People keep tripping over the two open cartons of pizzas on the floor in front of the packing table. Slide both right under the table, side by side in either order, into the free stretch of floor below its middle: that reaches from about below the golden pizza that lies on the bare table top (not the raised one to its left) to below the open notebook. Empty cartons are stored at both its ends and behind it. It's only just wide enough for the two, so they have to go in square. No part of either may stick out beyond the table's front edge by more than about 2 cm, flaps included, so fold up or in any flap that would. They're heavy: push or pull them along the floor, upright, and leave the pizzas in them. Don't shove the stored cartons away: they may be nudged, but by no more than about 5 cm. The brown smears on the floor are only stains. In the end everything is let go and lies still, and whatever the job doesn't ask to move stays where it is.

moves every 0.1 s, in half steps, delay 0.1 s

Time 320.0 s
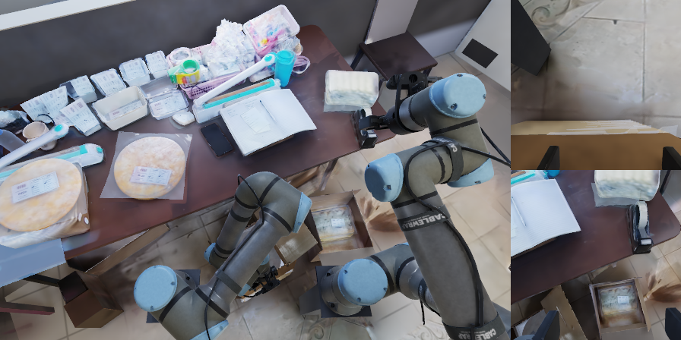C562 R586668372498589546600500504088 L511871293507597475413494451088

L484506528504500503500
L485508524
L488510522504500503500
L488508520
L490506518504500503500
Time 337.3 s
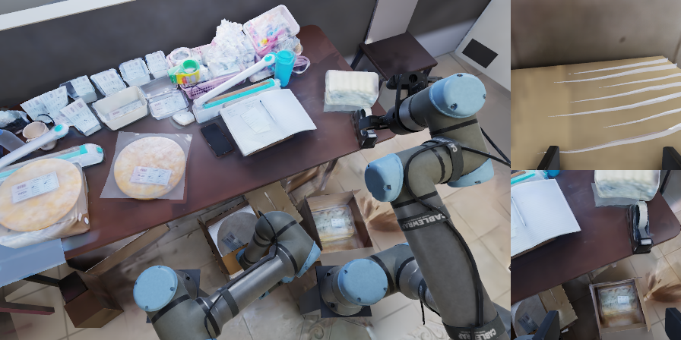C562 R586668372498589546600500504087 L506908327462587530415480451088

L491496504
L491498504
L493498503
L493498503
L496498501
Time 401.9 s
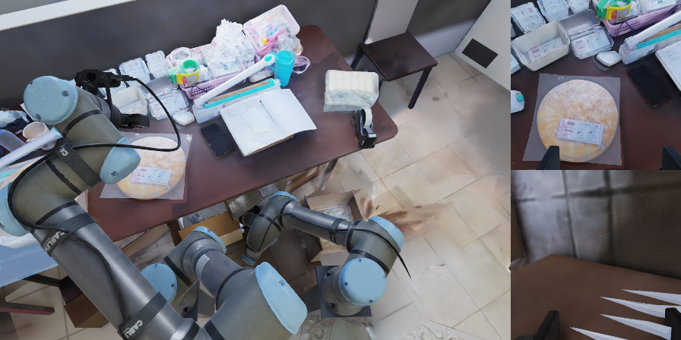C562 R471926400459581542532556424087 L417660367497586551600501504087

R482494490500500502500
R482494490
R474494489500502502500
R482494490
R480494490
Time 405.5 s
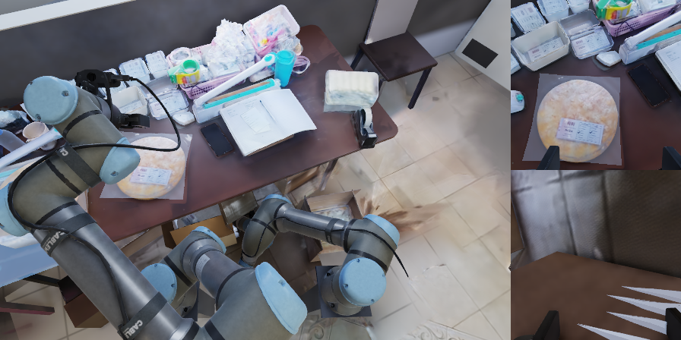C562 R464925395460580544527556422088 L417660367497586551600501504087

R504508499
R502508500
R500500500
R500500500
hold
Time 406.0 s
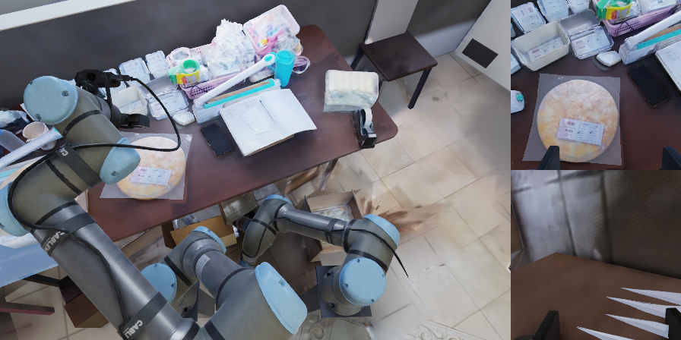C562 R464925396461581544527556422088 L417660367497586551600501504087

hold
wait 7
R505500495500500498500
R520504483502500490500
R543504468502500480500
R559494457506500471500
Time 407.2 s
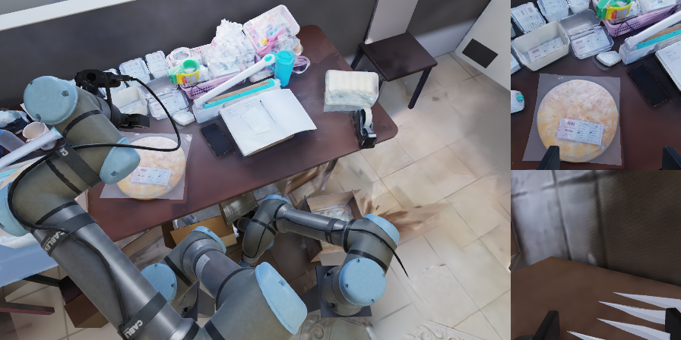C562 R467926394464582544529555422088 L417660367497586551600501504087

R582482447508498461500
R599466440511496455500
R614448441512494451500
R619430446516494450500
R615412455518492452500
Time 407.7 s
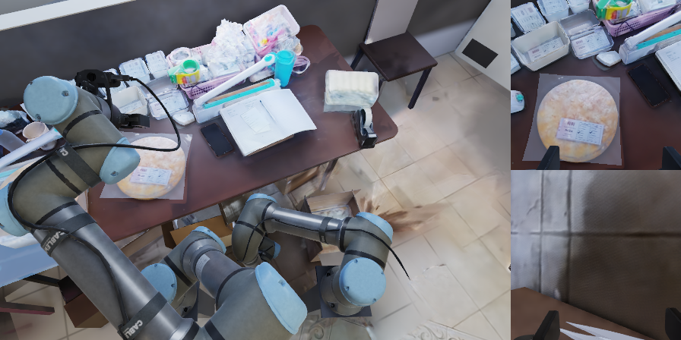C562 R489921381491586550548548426088 L417660367497586551600501504087

R607404466519490457500
R591404475515490464500
R569418483514490472500
R538444491509494483500
R515474497504496493500
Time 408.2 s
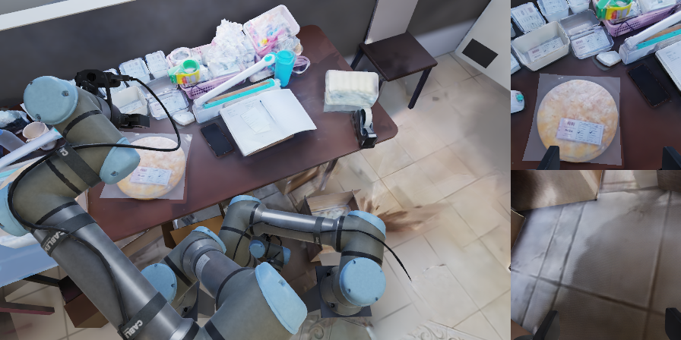C562 R511902374512579560566539436088 L417660367497586551600501504087

R498490500
R496496499
R498496502
hold
R498498502
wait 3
R505492505500502500500
R521474518497506495500
R548444536493512493500
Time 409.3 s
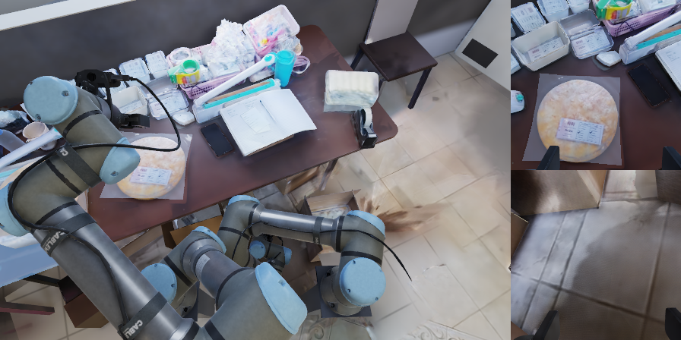C562 R513899374513579560567538436088 L417660367497586551600501504087

R580414550488518487500
R615384559484524487500
R648360558478528486500
R683340544474532487500
R714328520472534488500
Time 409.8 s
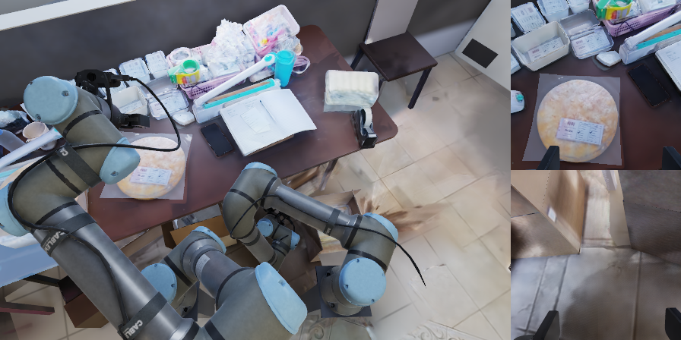C562 R536876386530583547558523422088 L417660367497586551600501504087

R737318488469534492500
R747316449468536496500
R658382454480522498500
R653388426482524500500
R660384393479524502500
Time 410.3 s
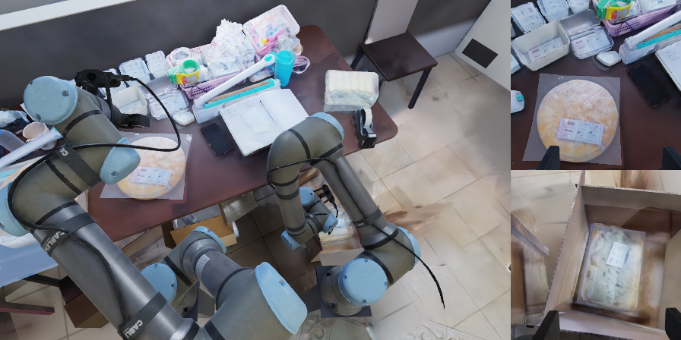C562 R582840380542588520538503408088 L417660367497586551600501504087

R644394402481522502500
R619408391483520505500
R609412369482520507500
R636388319478528510500
R592412341482522509500
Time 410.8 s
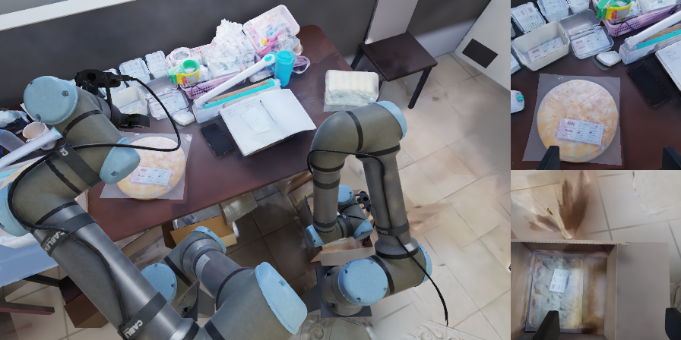C562 R613816353541591499521489403088 L417660367497586551600501504087

R562438374486518507500
R532462419493510505500
R514486462
R504496491
R500502500
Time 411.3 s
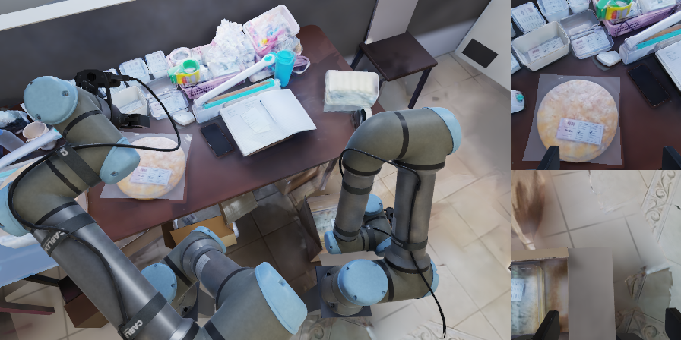C562 R624805332536592488512483402088 L417660367497586551600501504087

hold
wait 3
R500506500
R500518500496502507500
R498538498495504515500
R499560496493504525500
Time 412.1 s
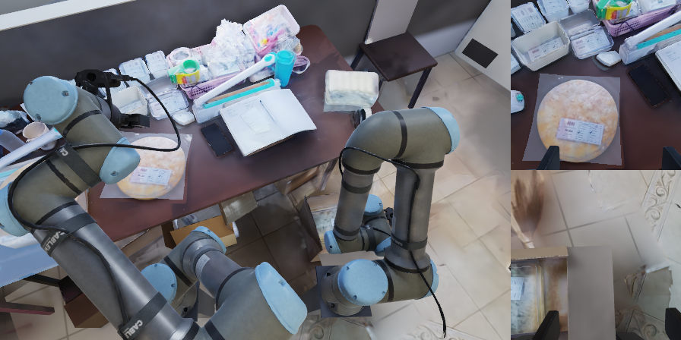C562 R624807332534593487512482402088 L417660367497586551600501504087

R499580494494504531500
R503596494497504538500
R507610495504506544500
R512622492511506547500
R518628491519506549500
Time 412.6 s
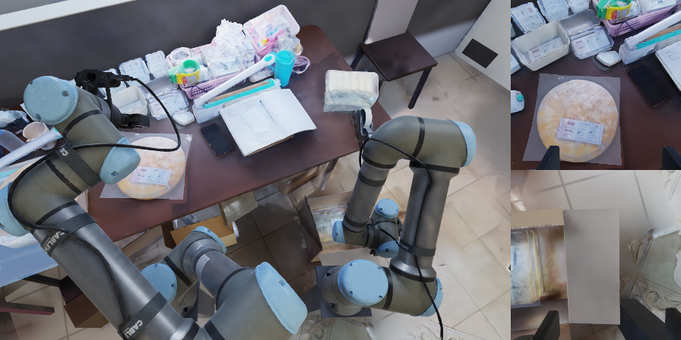C562 R624827331507599485513484402088 L417660367497586551600501504087

R525632487528504546500
R530632481537504542500
R532630474546506538500
R531622467551506528500
R528614461557508519500
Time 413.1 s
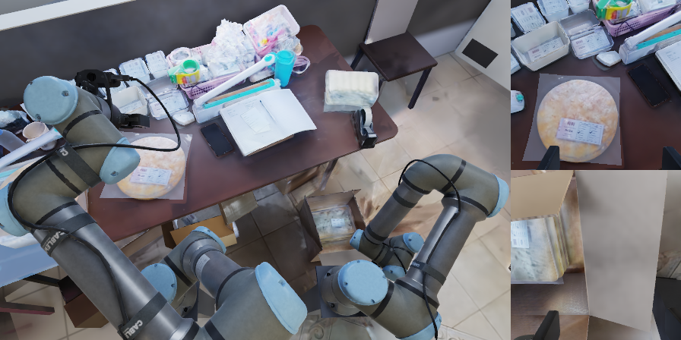C562 R630856327473596512510515402088 L417660367497586551600501504087

R523602454557508509500
R518590451557510501500
R512576449554510494500
R505562452549512489500
R500548457543510486500
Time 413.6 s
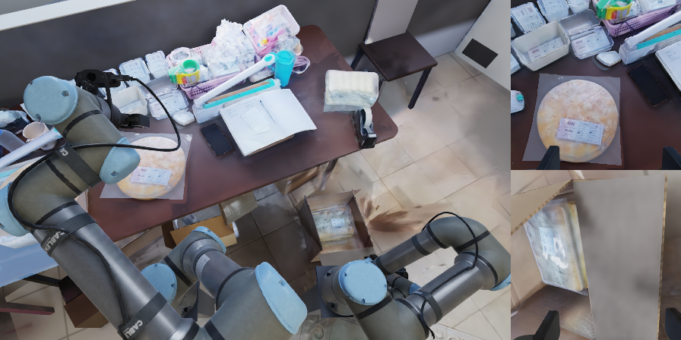C562 R635877318472580553503556417088 L417660367497586551600501504087

R497536465534510484500
R495526473525508487500
R495516483514506493500
R498506491507502497500
hold
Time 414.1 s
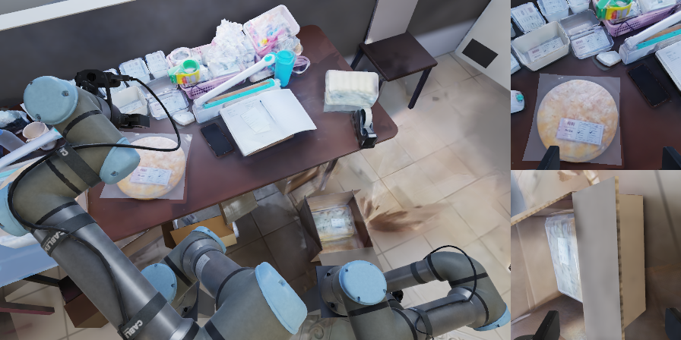C562 R634884311483569570504572431088 L417660367497586551600501504087

hold
hold
hold
R498504512
R496506522
R492510531
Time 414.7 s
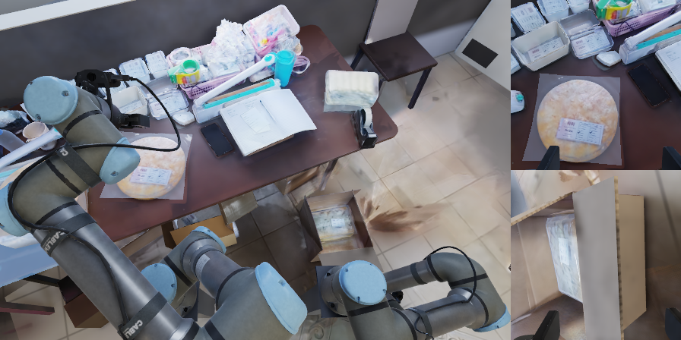C562 R634885312483568571504572431088 L417660367497586551600501504087

R492510531
R492510531
R492506531
R492502531498500500500
R490500531
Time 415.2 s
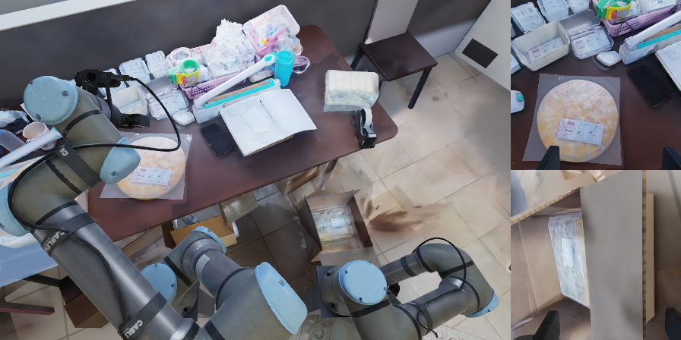C562 R633886319483568571504572431088 L417660367497586551600501504087

R490500531
R494502521
R493478525494498499500
R494454531488498498500
R488436549484498497500
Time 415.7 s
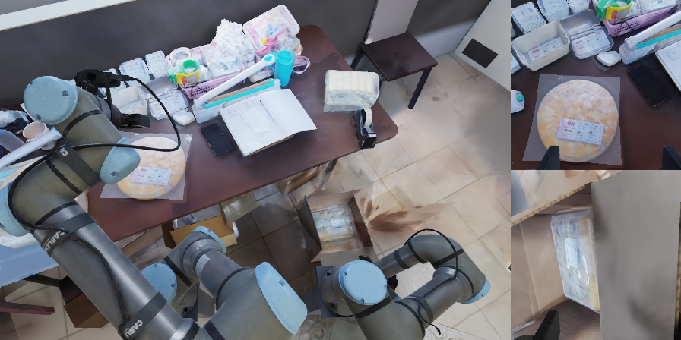C562 R631884325483570569505571429088 L417660367497586551600501504087

R493440556484500497500
R490450561484498497500
R489454565484498497500
R491470555488498498500
R493480544492500498500
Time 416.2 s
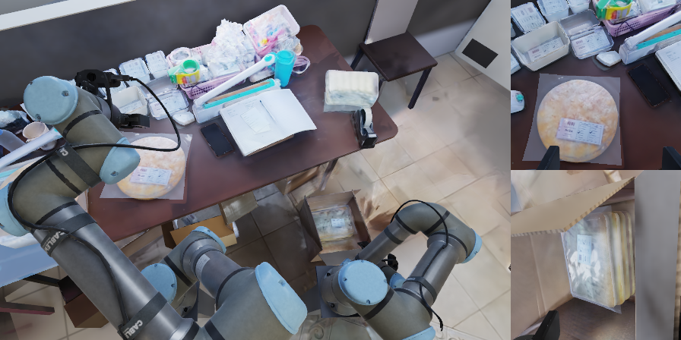C562 R629872337484579560508561421088 L417660367497586551600501504087

R496488532494500499500
R494486531492500498500
R494488529492498498500
R496492532494498499500
R494494531494500501500
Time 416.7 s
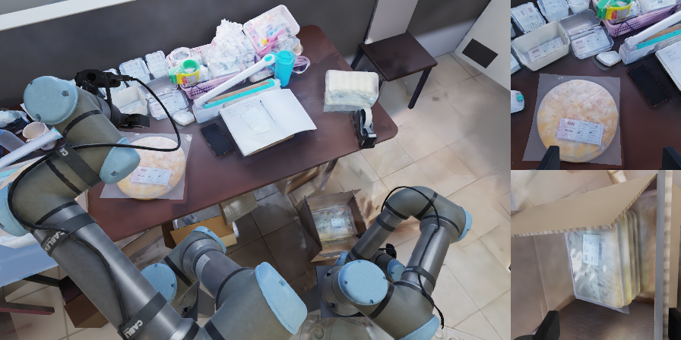C562 R628870345484582555509556418088 L417660367497586551600501504087

R493496533494500501500
R493496533492500498500
R496496532494498499500
R497492528494500499500
R497490524
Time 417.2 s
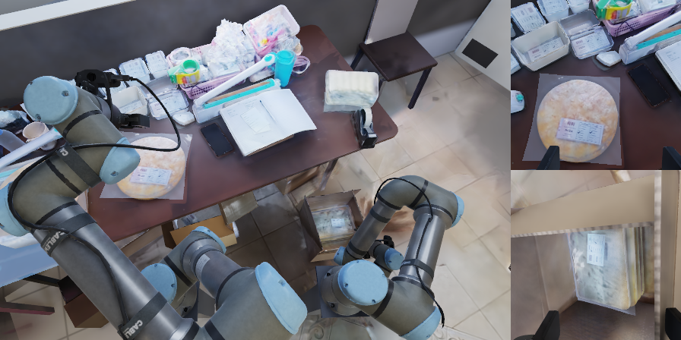C562 R627869352484585551509552415088 L417660367497586551600501504087

R496488522496500499500
R498490520496500499500
R497490518
R497494514496500499500
R502470498
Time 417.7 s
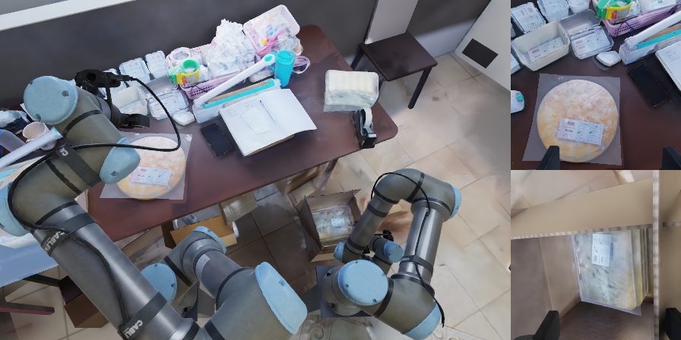C562 R626867356485586548509550414088 L417660367497586551600501504087

R507446483
R507452483
R504478493
hold
hold
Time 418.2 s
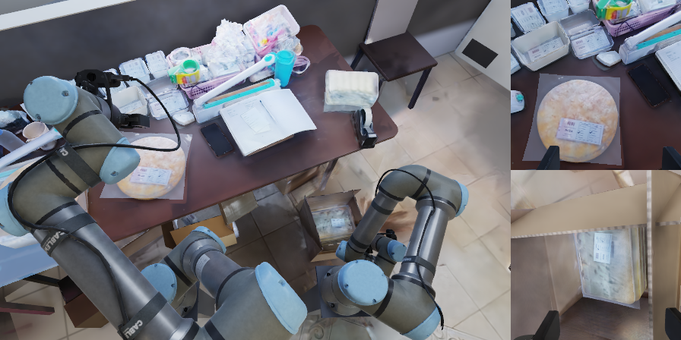C562 R627860354485587547509549413088 L417660367497586551600501504087

R512502500500502500500
R544508496496510501500
R585516490491520502500
R624520482487530502500
R645518467485534503500
R654512455485536505500
R645504447487534506500
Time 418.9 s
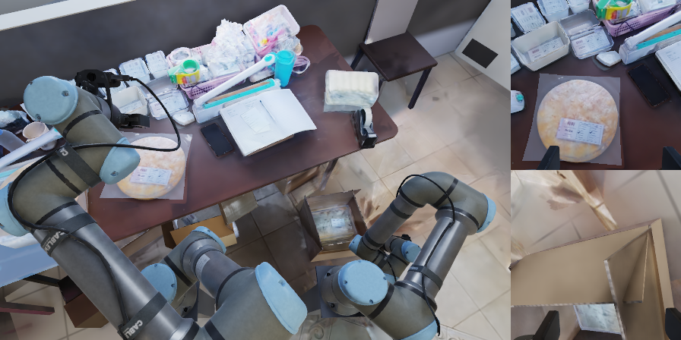C562 R649864350491590542492541409088 L417660367497586551600501504087

R620500448489528504500
R577498462493518503500
R536498483496508501500
R509498496
hold
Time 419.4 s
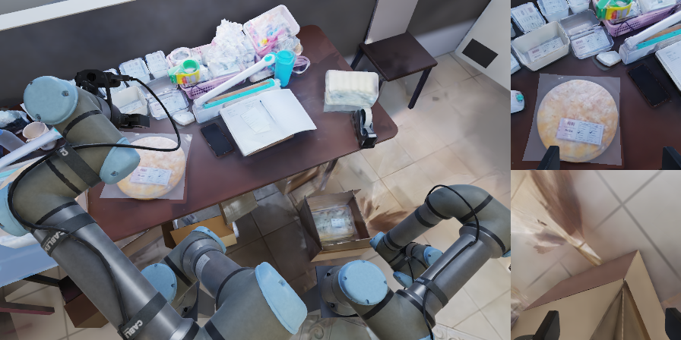C562 R669864341495593537476535409088 L417660367497586551600501504087

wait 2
R501504504
R502518509497498504500
R504538519495494505500
R505562525490490508500
R507580536488488510500
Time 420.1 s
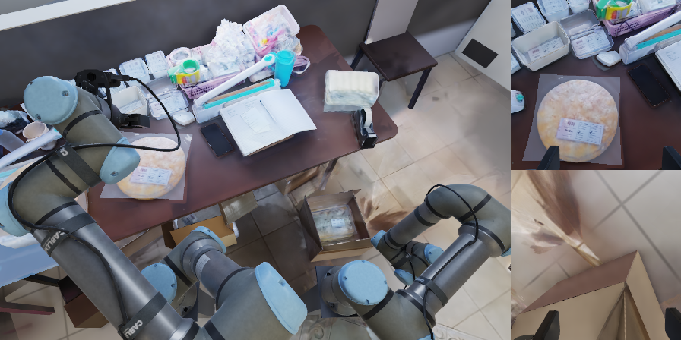C562 R670868343493593535477532408088 L417660367497586551600501504087

R508592542484488511500
R505600548481486513500
R502606551481484515500
R499608555479480514500
R497604556478480516500
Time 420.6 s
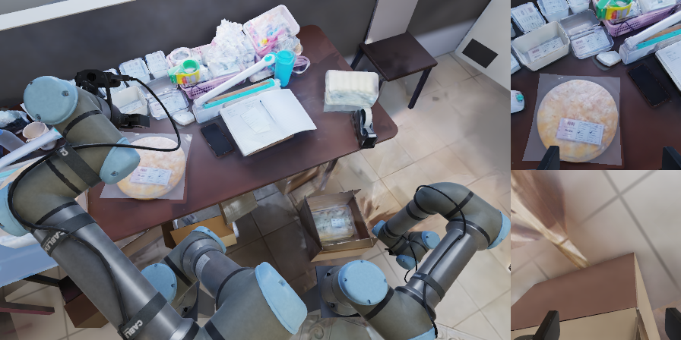C562 R672889354481596521485518403088 L417660367497586551600501504087

R493598556477478516500
R492590553477480516500
R486582552477478516500
R482572549477480516500
R479560545477480516500
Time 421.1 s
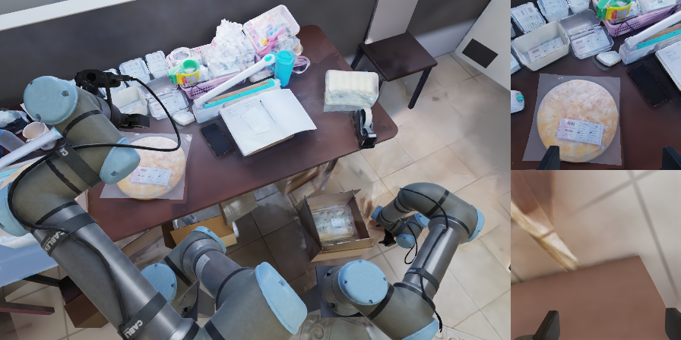C562 R670909367467595500500500400088 L417660367497586551600501504087

R476550538479480514500
R475538532479480512500
R476530528482482511500
R477522522484486509500
R480516517488488508500
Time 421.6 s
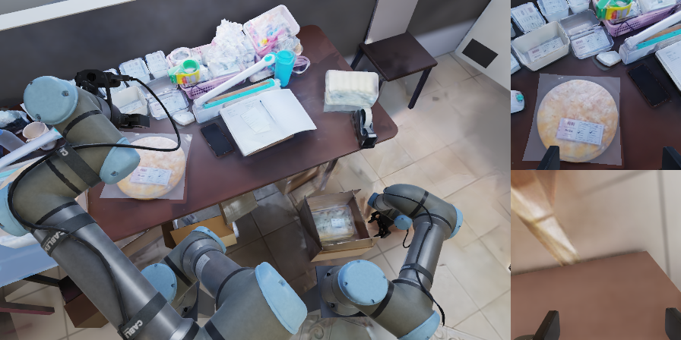C562 R666918376460589480515485402088 L417660367497586551600501504087

R484512509491492506500
R489508504493494505500
R494506499
R496504497
R496504497
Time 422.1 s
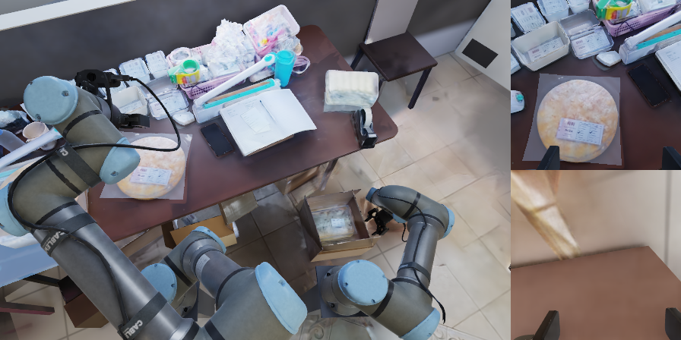C562 R664919378457586473521480404088 L417660367497586551600501504087

R496504497
R498502498
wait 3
R488502498
R476502495499502504500
R467500493
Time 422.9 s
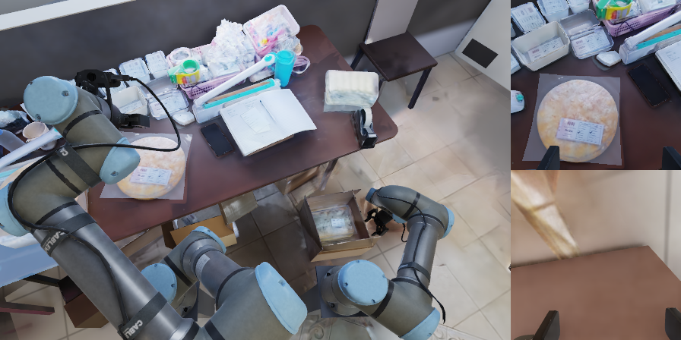C562 R662920377457586472521480404088 L417660367497586551600501504087

R470496498501502506500
R474498497
R483496503
R484496499500502502500
R486494499
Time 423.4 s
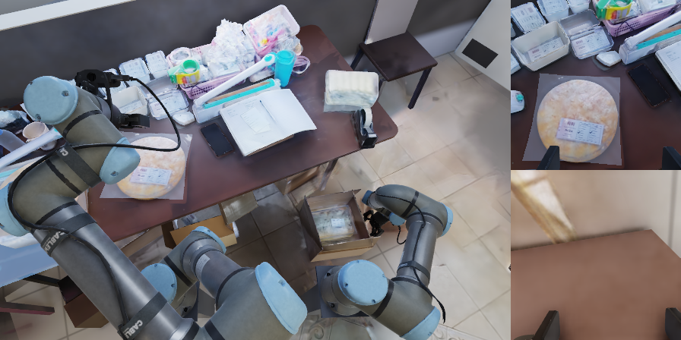C562 R656920375454584472521480404088 L417660367497586551600501504087

R484494497500504500500
R485496493502506500500
R480496488502508500500
R478496488502508502500
R500500500500500500500
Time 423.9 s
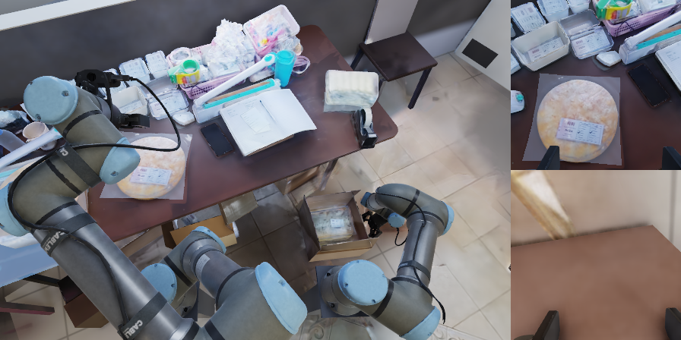C562 R654920374453584474518480404088 L417660367497586551600501504087

R500500500
R518502512
hold
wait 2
R494500497
R488502498498502500500
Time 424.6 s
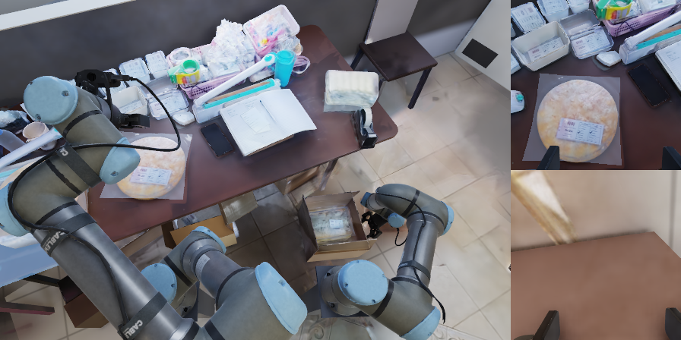C562 R654920374453584474518480404088 L417660367497586551600501504087

R483502495
R484500499500504498500
R483500491502506498500
R483496493502506500500
R480496490502506502500
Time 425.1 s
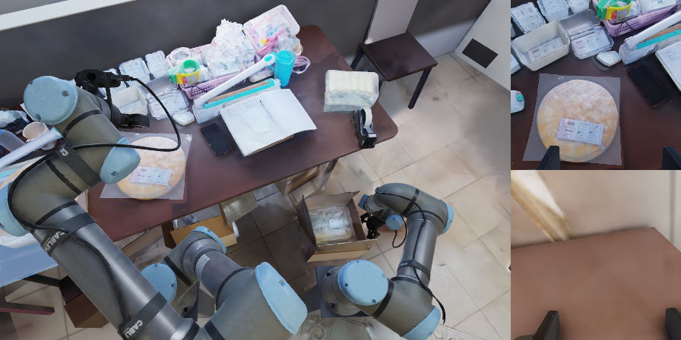C562 R651921372453585475515480403088 L417660367497586551600501504087

R480496490502506502500
R482494490502506500500
R482494490502506500500
R474492487504508501500
R469492484504510501500
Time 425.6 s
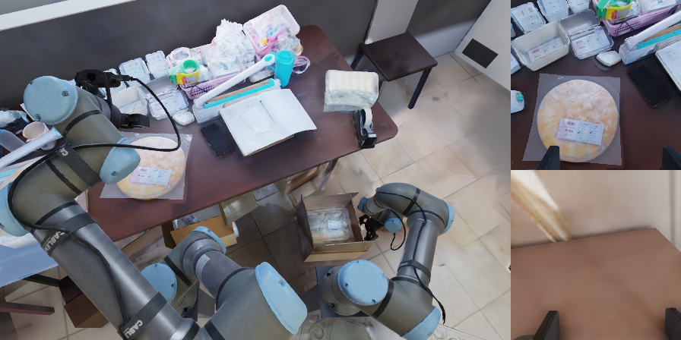C562 R647921369452585478512481402088 L417660367497586551600501504087

R481494494504506501500
R479496492502508500500
R479494492502508500500
R479496492502506500500
R479494492502506502500
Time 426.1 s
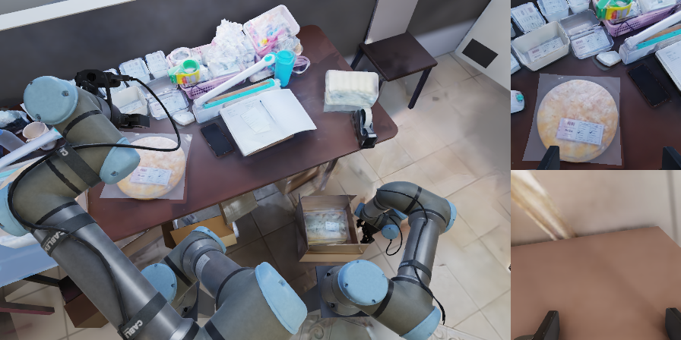C562 R642920366451585483506484402088 L417660367497586551600501504087

R479494494504506501500
R477494493504506501500
R479494494504506501500
R479494494
R468494488502508500500
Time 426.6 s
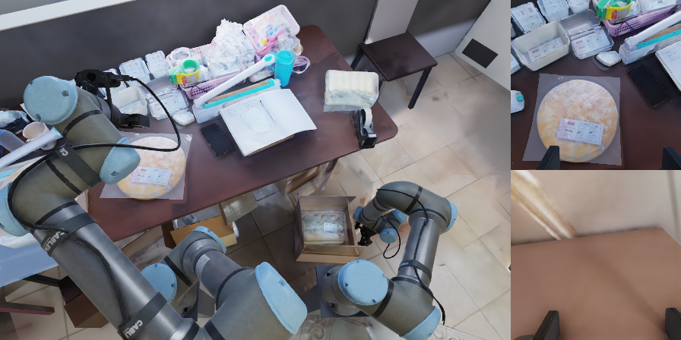C562 R639920364450585487502486401088 L417660367497586551600501504087

R478496496502506500500
R477496493502506500500
R476496495502506500500
R477496493502506500500
R477496493502506500500
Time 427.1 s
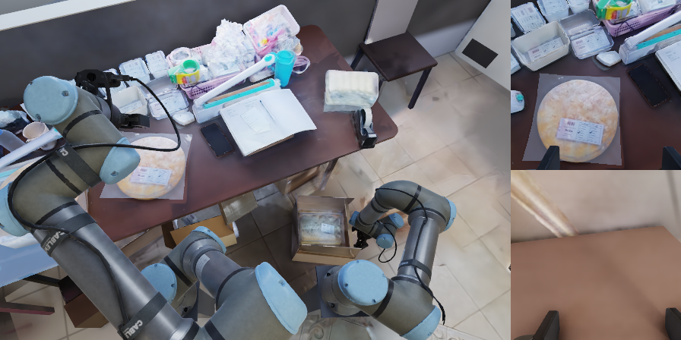C562 R634919361449586490497487401088 L417660367497586551600501504087

R477496493502506500500
R475496493502506500500
R475496493502506500500
R475496493500506500500
R475498491500506500500
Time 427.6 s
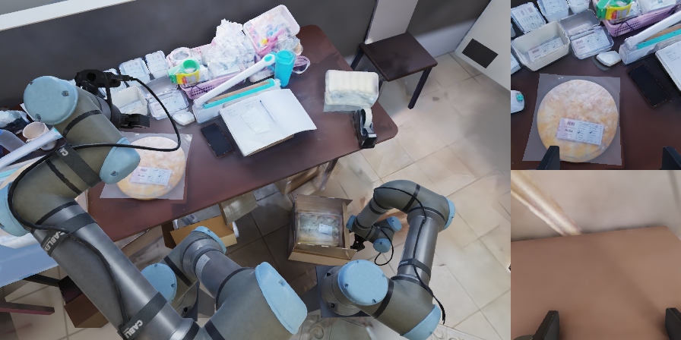C562 R629918360449586494493489401088 L417660367497586551600501504087

R475498491500506500500
R475498491502506500500
R473498491500506500500
R473498493
R473498493500506500500
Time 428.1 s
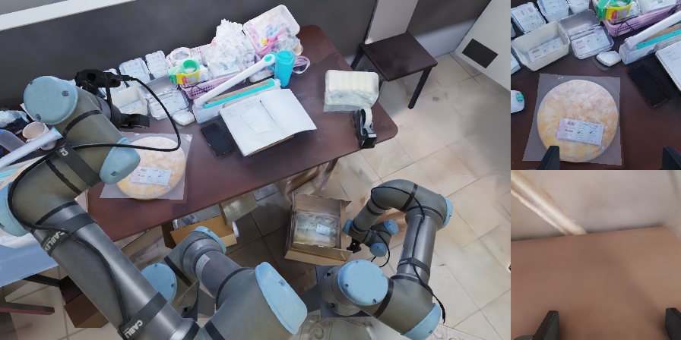C562 R625918358450587497488490401088 L417660367497586551600501504087

R473496491
R473496491500506500500
R475496493498506500500
R474500495498506500500
R475500493498506500500
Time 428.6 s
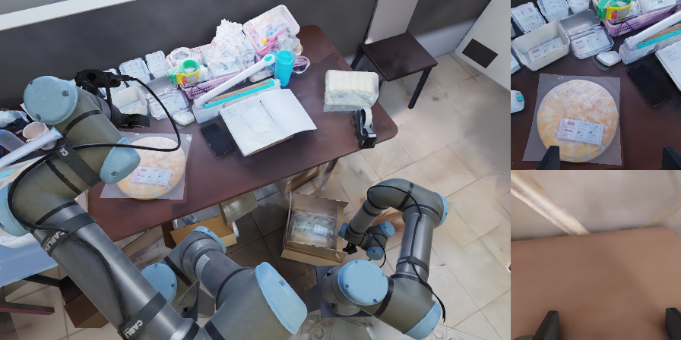C562 R620917356451587499483490402088 L417660367497586551600501504087

R475498493
R473496493498506500500
R466494495498508500500
R474496495498506502500
R476496495498504502500
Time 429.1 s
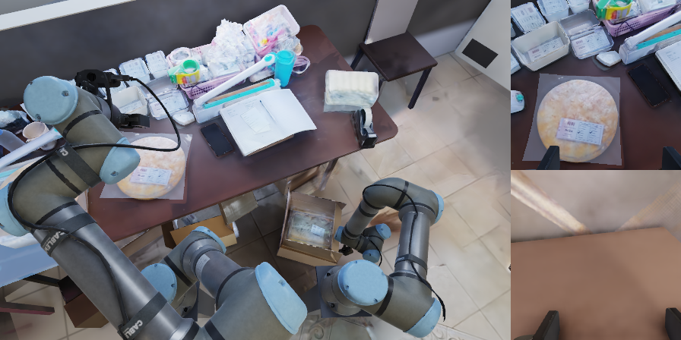C562 R615917355451587500479489403088 L417660367497586551600501504087

R476498495498506502500
R476498497498506502500
R476498495498506502500
R474496495
R476496495498504502500
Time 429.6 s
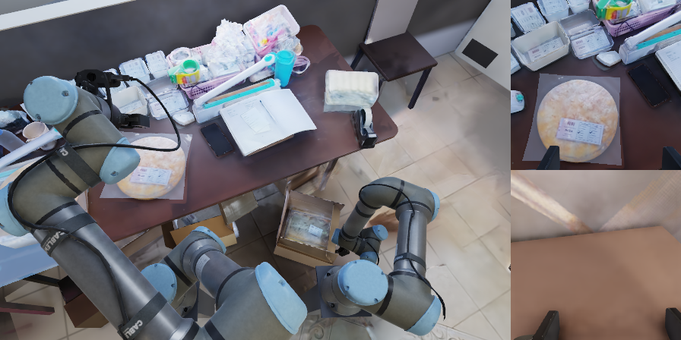C562 R611916354451587501475487404088 L417660367497586551600501504087

R476496497496504501500
R476496495496506501500
R476496497496506501500
R476496497498506502500
R478496500497504504500
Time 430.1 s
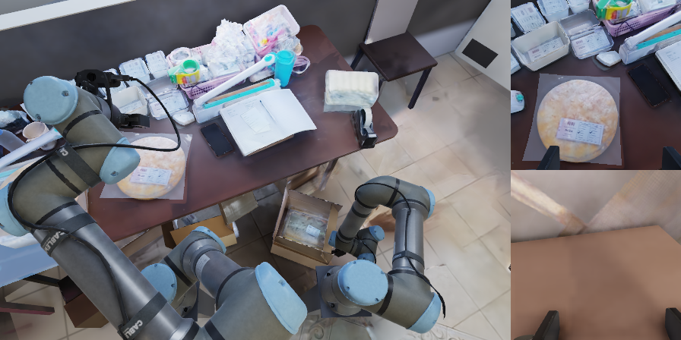C562 R606916352450587500471484405088 L417660367497586551600501504087

R478496498498504502500
R478496498495504503500
R476496497496506501500
R484496499
R485496501
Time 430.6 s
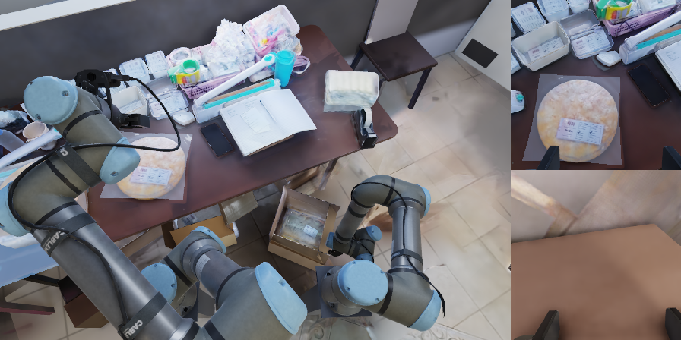C562 R602915352449586500468481407088 L417660367497586551600501504087

R485498501498502502500
R485498501
R484498501497504504500
R487496502
R485496501
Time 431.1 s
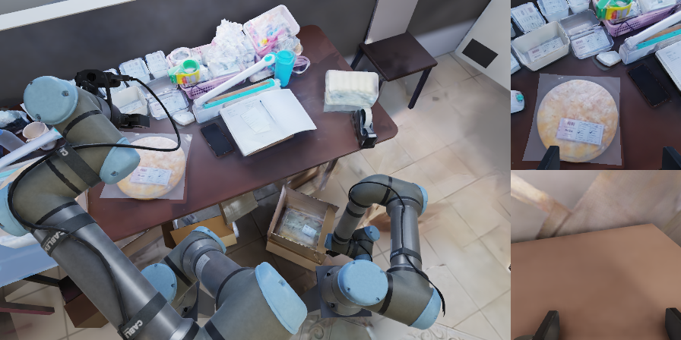C562 R599915351449586500466479408088 L417660367497586551600501504087

R489496502498502500500
R489498502
R490498500498502502500
R489498502
R489498502
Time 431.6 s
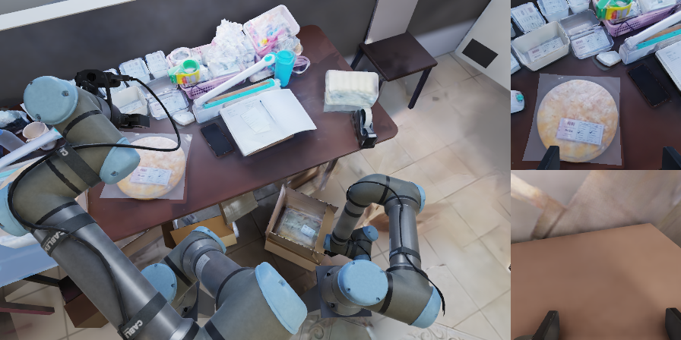C562 R597915351448586499465478409088 L417660367497586551600501504087

R491498502500502502500
R493498503
R492496500
R494496501498502502500
R491496502
